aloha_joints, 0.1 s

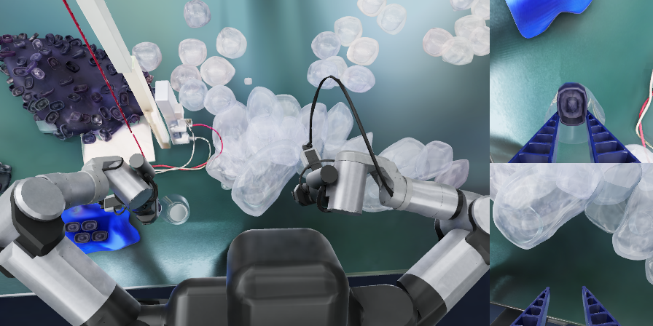R joints -63 -68 45 -133 -78 88 -27, 313 -153 211, 23 14 -96, 26 -96 -8, 38. L joints 60 149 35 -114 107 32 -50, 316 280 105, 0 0 -100, 100 7 0, 30. Camera 64 27 1197, 33 -1 -94, -4 -100 0
[1.048, 2.599, 0.611, -1.997, 1.863, 0.560, -0.875, 0.29, -1.102, -1.188, 0.792, -2.326, -1.359, 1.538, -0.468, 0.37]

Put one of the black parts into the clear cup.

[1.050, 2.715, 0.647, -1.995, 1.861, 0.534, -0.988, 0.00, -1.102, -1.188, 0.792, -2.326, -1.359, 1.538, -0.468, 0.37]
